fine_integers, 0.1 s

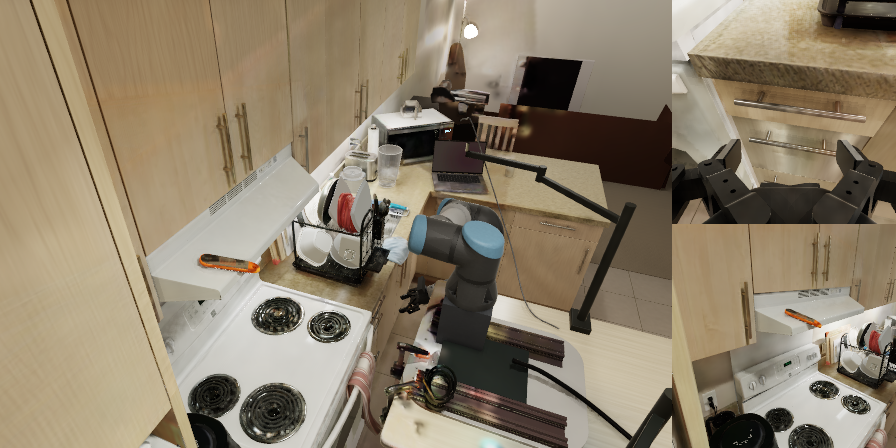R 289 -454 -58, 80 15 -58, 18 -98 0, 85. Camera 6 1056 1392, 32 -77 -55, -93 -38 0
28935,-45373,-5792,-27093,-2403,-13956,8465

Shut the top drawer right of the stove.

done
